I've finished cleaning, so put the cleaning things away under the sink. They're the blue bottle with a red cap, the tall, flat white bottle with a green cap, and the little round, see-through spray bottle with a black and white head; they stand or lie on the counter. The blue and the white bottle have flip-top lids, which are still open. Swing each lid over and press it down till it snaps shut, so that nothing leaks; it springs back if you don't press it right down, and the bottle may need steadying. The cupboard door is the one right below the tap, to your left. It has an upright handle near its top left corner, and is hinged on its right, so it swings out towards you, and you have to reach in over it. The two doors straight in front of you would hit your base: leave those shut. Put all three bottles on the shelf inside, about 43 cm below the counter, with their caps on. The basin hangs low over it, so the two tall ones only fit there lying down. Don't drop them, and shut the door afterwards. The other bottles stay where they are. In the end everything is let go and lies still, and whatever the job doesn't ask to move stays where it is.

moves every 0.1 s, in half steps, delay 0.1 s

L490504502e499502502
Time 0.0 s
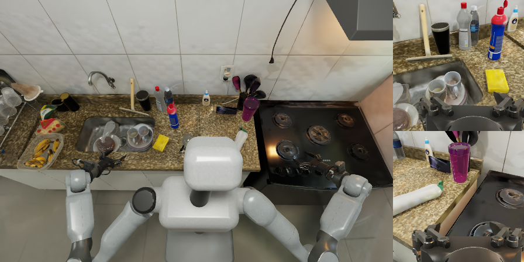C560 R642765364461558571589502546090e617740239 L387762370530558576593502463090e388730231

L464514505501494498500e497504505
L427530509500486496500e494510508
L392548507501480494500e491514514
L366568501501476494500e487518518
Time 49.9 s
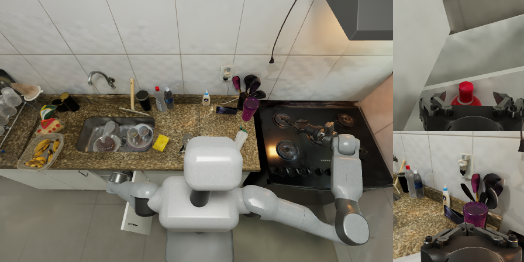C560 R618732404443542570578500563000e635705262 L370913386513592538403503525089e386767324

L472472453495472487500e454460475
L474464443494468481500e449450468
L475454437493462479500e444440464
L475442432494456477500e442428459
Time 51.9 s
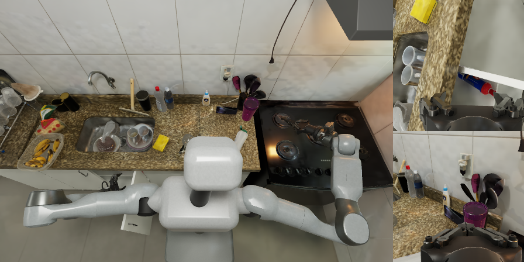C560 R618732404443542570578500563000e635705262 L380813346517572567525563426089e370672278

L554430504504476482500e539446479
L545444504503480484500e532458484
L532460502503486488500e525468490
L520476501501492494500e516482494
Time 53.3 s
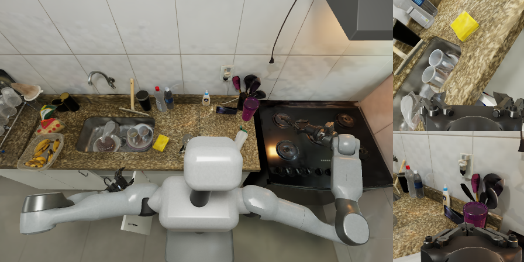C560 R618732404443542570578500563000e635705262 L393798354512563577556560442089e375665274

L565500608519478469500e447598517
L579494616519478465500e448610528
L596492618514480462500e452620543
L614486618511480459500e460626559
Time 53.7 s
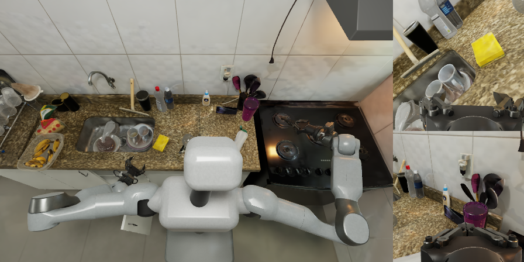C560 R618732404443542570578500563000e635705262 L406799376511551585577550460089e365686279

L633480611508484457500e470628575
L649474600501490456500e484624588
L665464587498496459500e498614599
L675454570494502462500e512602608
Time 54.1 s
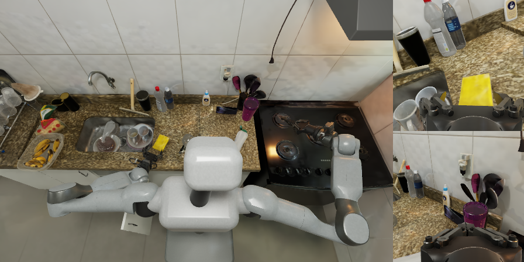C560 R618732404443542570578500563000e635705262 L434797398515546588593524472089e360711295

L680448550491508464500e523588613
L677444530490514471500e534570612
L671442510490518475500e540556609
L654442495489520481500e543540599
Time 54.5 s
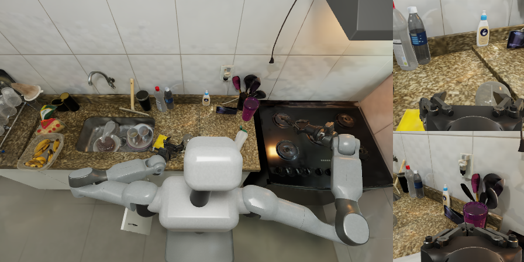C560 R618732404443542570578500563000e635705262 L470788406531548582594499465089e364728317

L632446484491518487500e543528585
L606452483495516488500e539520570
L579466480495514493500e529510550
L544480488497508496500e517504528
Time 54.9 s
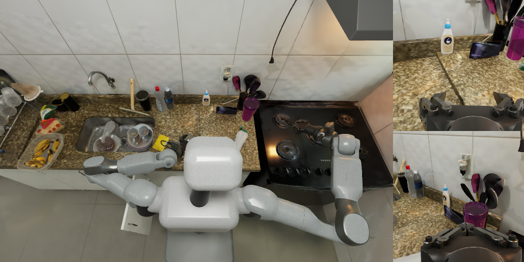C560 R618732404443542570578500563000e635705262 L495779403546550574588487455089e372735333

L517488497e506500510
hold
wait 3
L508502502e506502510
L530508503492500498500e524508534
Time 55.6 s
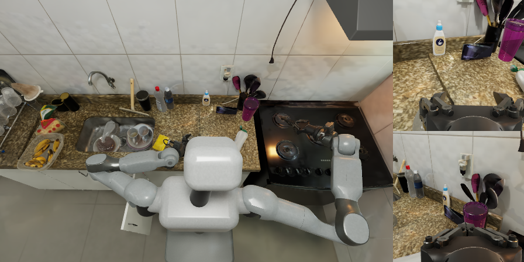C560 R618732404443542570578500563000e635705262 L499777402548549572587486452089e375735338

L560520505482500496500e547512563
L586522506478502496500e573512587
L607524499473504500500e596508600
L621520485470506503500e616500605
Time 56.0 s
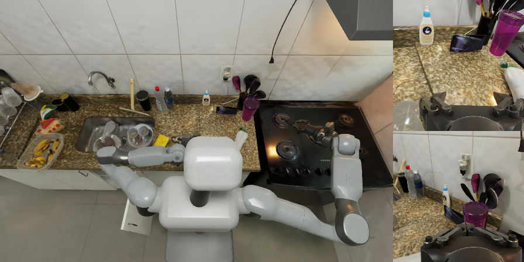C560 R618732404443542570578500563000e635705262 L514781401550558564586476454089e387737351

L627516468471508506500e627486600
L622514455472508511500e632476589
L609510444473508514500e631470573
L589504445478508514500e615468552
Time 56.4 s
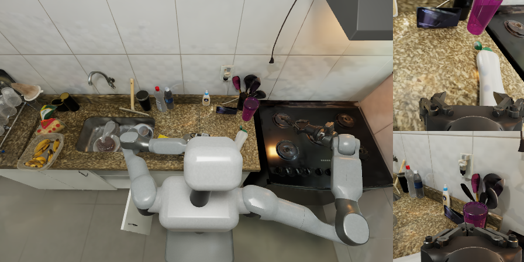C560 R618732404443542570578500563000e635705262 L539784392550574545584471455089e412735370

L565502454486506511500e588472534
L537502474492504507500e554482517
L512502493e522494506
L500502504
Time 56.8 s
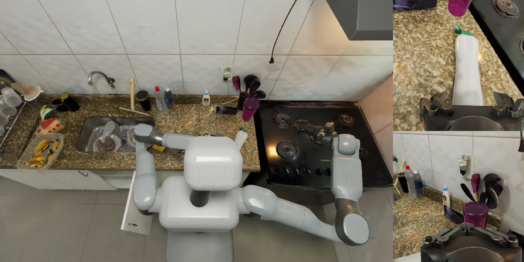C560 R618732404443542570578500563000e635705262 L551784383547581535584471454089e428730377

hold
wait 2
L517526515e513516500
L552586543e545548495
L571642555e565572490
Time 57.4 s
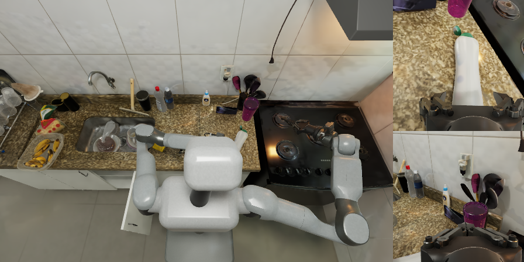C560 R618732404443542570578500563000e635705262 L555788386547581536584471454089e430732377

L551634542e554562486
L516570521e524530492
L501516507
hold
